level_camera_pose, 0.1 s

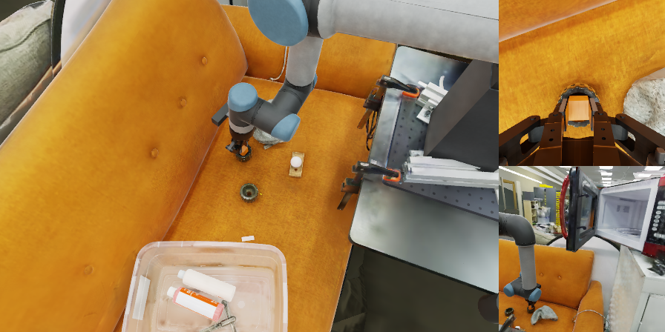R -25 1053 587, -3 100 5, 62 -2 78, 23. Camera 1102, 0 90 44, 100 0 0
R494763397497600505562498578023

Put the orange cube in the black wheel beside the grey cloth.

R494764396497600506562497578052
